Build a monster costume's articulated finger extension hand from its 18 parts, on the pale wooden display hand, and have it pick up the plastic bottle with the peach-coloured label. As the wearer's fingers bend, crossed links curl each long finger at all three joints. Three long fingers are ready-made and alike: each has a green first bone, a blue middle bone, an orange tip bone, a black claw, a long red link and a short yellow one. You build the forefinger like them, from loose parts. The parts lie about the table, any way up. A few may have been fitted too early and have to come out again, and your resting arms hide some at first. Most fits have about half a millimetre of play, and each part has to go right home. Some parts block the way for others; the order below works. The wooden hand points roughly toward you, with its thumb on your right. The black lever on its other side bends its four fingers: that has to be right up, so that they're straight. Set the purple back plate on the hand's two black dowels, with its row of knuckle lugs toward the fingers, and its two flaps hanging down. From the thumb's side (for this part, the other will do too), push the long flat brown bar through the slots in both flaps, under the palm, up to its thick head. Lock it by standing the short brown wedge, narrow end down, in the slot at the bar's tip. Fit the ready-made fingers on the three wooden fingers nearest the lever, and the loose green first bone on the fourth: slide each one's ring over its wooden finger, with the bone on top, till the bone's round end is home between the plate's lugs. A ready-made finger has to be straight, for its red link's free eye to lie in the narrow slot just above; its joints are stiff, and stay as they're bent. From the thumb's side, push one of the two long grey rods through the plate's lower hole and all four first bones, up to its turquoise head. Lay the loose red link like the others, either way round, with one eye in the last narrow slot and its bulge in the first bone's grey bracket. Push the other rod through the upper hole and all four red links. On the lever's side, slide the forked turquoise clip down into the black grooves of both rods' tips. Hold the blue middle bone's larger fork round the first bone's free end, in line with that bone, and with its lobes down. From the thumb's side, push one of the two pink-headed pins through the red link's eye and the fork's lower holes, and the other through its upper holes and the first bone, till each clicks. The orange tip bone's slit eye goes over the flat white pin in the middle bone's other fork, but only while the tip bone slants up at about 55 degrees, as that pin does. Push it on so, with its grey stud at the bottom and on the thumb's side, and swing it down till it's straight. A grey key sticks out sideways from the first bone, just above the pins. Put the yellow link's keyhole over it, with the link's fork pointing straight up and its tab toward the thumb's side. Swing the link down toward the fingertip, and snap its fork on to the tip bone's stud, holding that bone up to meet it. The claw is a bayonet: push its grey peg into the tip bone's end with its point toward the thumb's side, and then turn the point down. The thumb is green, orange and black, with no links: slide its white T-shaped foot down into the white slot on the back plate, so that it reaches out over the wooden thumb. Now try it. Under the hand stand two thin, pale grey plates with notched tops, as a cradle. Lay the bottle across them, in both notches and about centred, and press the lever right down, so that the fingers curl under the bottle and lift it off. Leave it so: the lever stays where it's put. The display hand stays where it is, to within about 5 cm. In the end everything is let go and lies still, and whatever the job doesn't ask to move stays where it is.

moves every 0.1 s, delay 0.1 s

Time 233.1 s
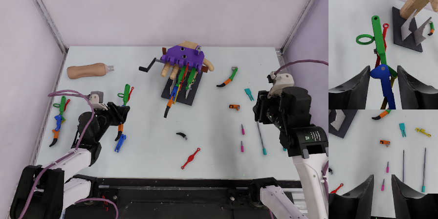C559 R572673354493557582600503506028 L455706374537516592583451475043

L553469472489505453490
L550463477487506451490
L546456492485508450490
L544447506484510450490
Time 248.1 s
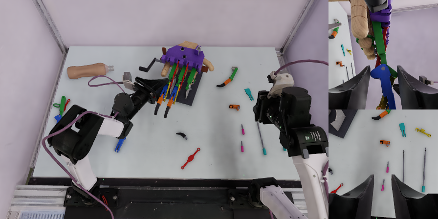C559 R572673354493557582600503506028 L496686389564489576495401489043

L502499502
L502499502
L502499502
L502499502
L502499502
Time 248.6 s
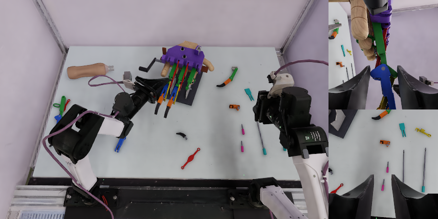C559 R572673354493557582600503506028 L496686390564489576495401489043

L500500500500500500490
hold
hold
hold
L500500500500500500520
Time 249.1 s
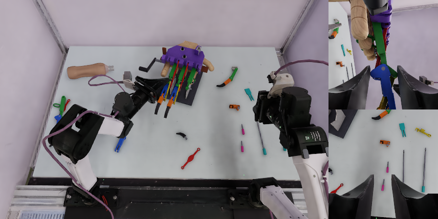C559 R572673354493557582600503506028 L496686390564489576495401489043

L500500500500500500520
L500500500500500500519
hold
hold
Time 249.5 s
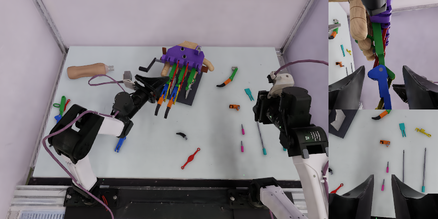C559 R572673354493557582600503506028 L496686390564488576495401489062

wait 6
R501499500 L491501494
L483501489
L473502486
L465497485
L461492492504498501500
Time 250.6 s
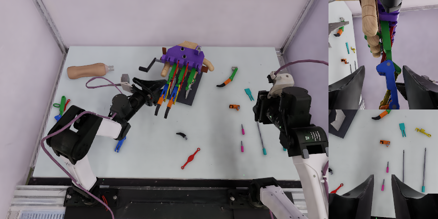C559 R572673354493557582600503506028 L492689388564492576497400492062

L461493496505498504500
L458505508505494513500
L456518517506491522500
L448531524504488532500
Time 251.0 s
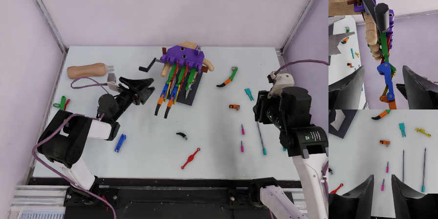C559 R572673354494557582600503506028 L479689390560492580503401488062

L442539527502487537500
L436539525501488541500
L432536522501489542500
L430535514500492542500
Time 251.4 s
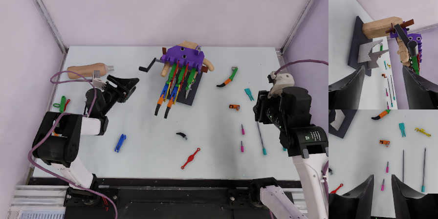C559 R572674354494557582600503506028 L460700399547509588536407490062

L428536508498494542500
L427535500495496541500
L426532494494498540500
L427528486492501539500
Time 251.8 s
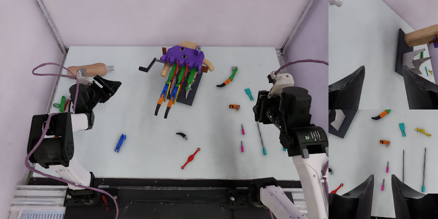C559 R572674354493557582600503506028 L437711404531527591569428498062

L426526480491503538500
L428524472489505536500
L430523466488507535500
L434520459487509533500
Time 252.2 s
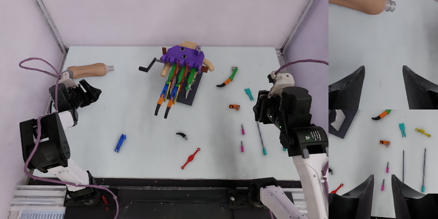C559 R572673354493557582600503506028 L412719400516543589590456505062

L436517454486511531500
L442513449486513528500
L446510446486515526500
L459506447487516521500
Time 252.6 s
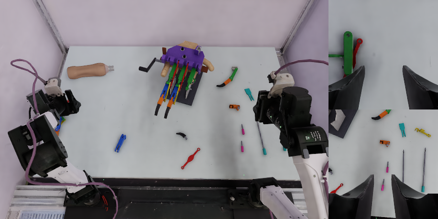C559 R572673354493557582600503506028 L389725388505557582599485505062

L469504451489516517500
L482501458491515513500
L488498464493514509500
L497496477496511505500
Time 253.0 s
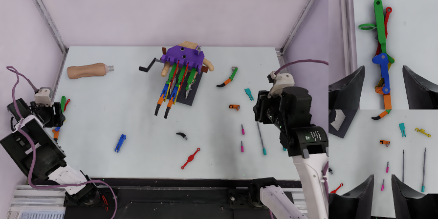C559 R572673354493557582600503506028 L376727374501567575600503496062

L503494487498508502500
L508494494500505500500
L508493496500504499500
L507492497501503498500
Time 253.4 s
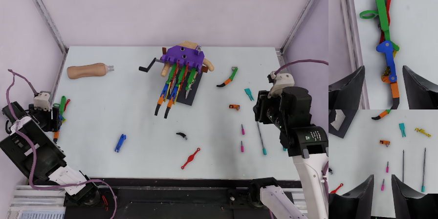C559 R572673354493557582600503506028 L374728371502569572599508490062

L507493497501502498500
L506493499
L503495500
L502498500
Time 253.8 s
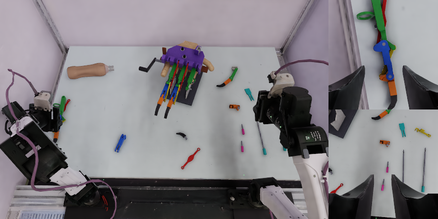C559 R572673354493557582600503506028 L375726370504569573599507488062

hold
hold
hold
hold
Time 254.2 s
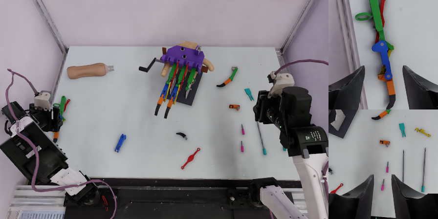C559 R572673354493557582600503506028 L376726370505569573599506487062

L499506508
L500510515500499499500
L500511516
L500515519
L499515518
L498514517
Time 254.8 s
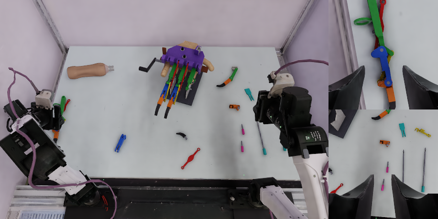C559 R572673354493557582600503506028 L377728373507568573599504487062

L496511513
L496511511499497501500
L495511511499497501500
L496513511498497501500
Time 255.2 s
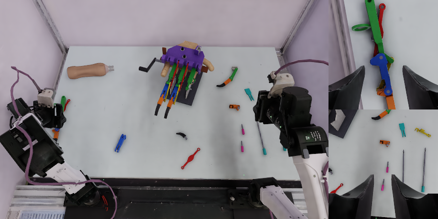C559 R572673354493557582600503506028 L377730376507568573599504487062

L497512509498498501500
L497513507498498502500
L496513507499498502500
L496512506499498502500
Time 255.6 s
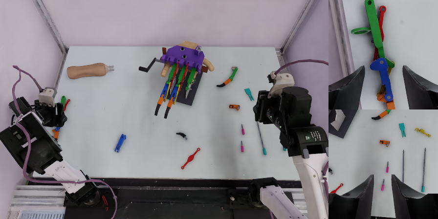C559 R572673354493557582600503506028 L377731378507568573599503487062

L497512504499498502500
L498510503498498501500
L498509503498498501500
L499510502498498501500
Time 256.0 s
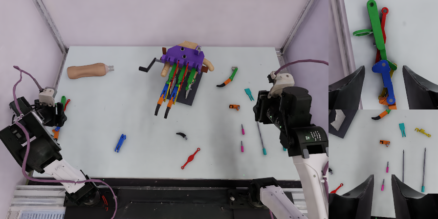C559 R572673354493557582600503506028 L376732379507568573599504487062

L499510502498498501500
L499509501
L499506500
L500503499
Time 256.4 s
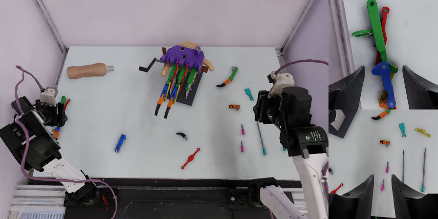C559 R572673354493557582600503506028 L376733380505568573599505488062

L501502498
L502502498
L503503498
L503503498
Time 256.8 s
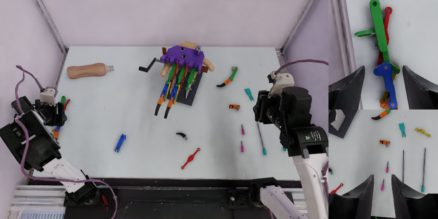C559 R572673354493557582600503506028 L375734380504568573599506489062

L503503497
L502502498
hold
hold
hold
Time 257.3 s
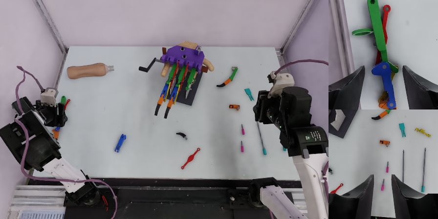C559 R572673354493557582600503506028 L376734379504569572599505489062

L501500500500500500460
L500500500500500500460
L500500500500500500460
L501500499500500500460
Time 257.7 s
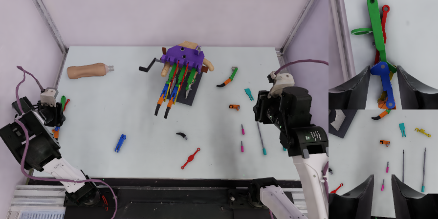C559 R572673354493557582600503506028 L376734379504569572599505489043

L501500499500500500460
L501500499500500500460
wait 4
L501488499
L501477499
L501469499
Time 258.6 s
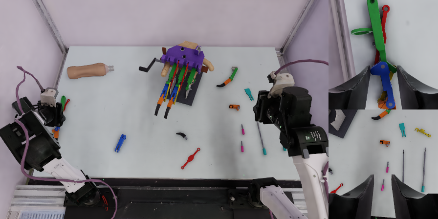C559 R572673354493557582600503506028 L376734379505569572599505489043

L500461501
L496464505
L495472506
L496481504
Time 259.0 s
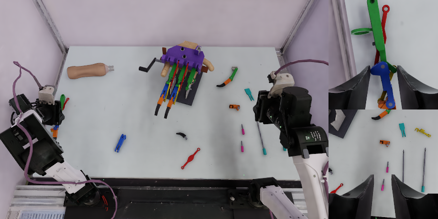C559 R572673354493557582600503506028 L377728378505570571599504489043

L496486504
L495485505
L494484506502500502490
L494485506503500502490
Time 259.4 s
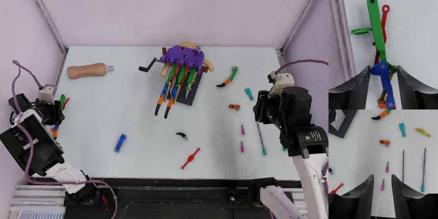C559 R572673354493557582600503506028 L378728378506571571599503489043

L495488505
L498493502
L500497501
L500500500
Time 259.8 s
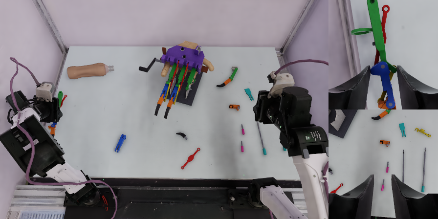C559 R572673354493557582600503506028 L376724379505569572599505489043

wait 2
L510491503502499496490
L521481507505498493490
L538467509509497487490
L552458511512497482490
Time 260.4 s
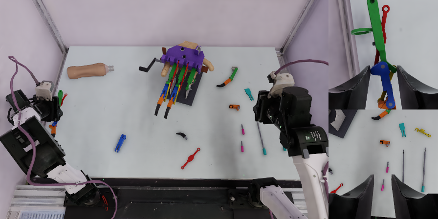C559 R572673354493557582600503506028 L378721380505567574600503491043

L564457507512497476490
L568461503511497473490
L569464498509498470490
L568464495508499469490
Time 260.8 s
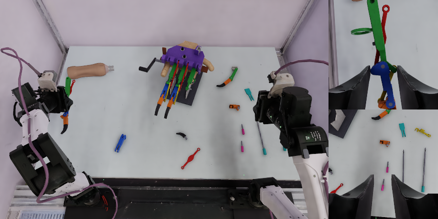C559 R572673354493557582600503506028 L396705382514555582599487492043

L567464491507501468490
L567464488506503468490
L567466484505505467490
L567467481503507466490
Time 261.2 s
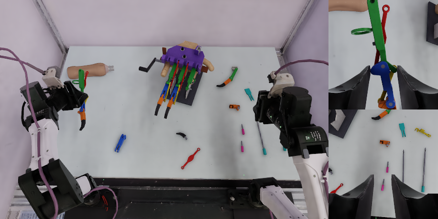C559 R572673354493557582600503506028 L416691379528542587592462489043

L568469482501509464490
L569469485499512462490
L570471493496516459490
L570473501493519457490
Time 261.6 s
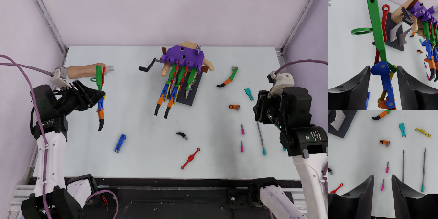C559 R572673354493557582600503506028 L437679373548526584573436479043

L568480512491521458490
L566487520489522460490
L563497522488522464490
L561501519489521467490
